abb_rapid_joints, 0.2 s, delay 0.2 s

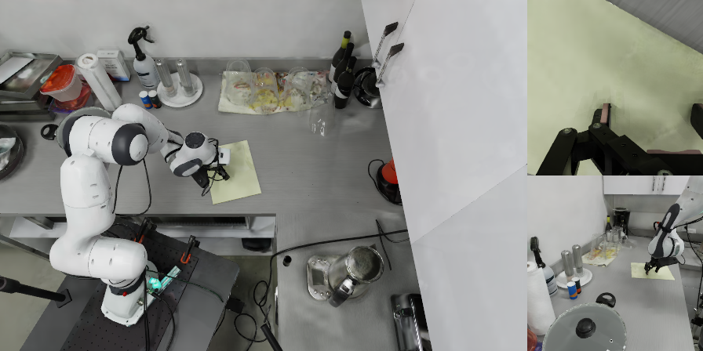R joints 15 36 -15 -132 40 177 -8, 529 -82 7, 18 -10 -98, 47 88 0, 76. Camera -43 -504 1328, 42 16 -89, 35 -93 0
MoveAbsJ [14.6,36.2,-15.3,-132.4,40.0,177.4,-8.3], vmax, fine, tool0;
g_MoveTo 75.6;

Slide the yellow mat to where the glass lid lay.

MoveAbsJ [22.4,34.6,-13.6,-138.2,45.0,181.0,-4.0], vmax, fine, tool0;
g_MoveTo 75.1;
